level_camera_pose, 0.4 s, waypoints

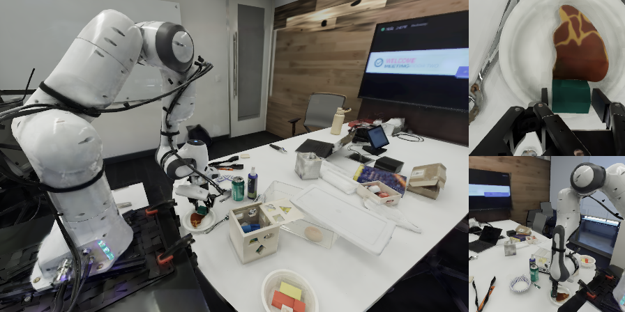R -151 617 682, 0 100 0, -96 0 29, 54. Camera 649, 0 44 90, 100 0 0
R462654420500600500404500529054

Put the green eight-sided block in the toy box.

R462654420500600500404500529009
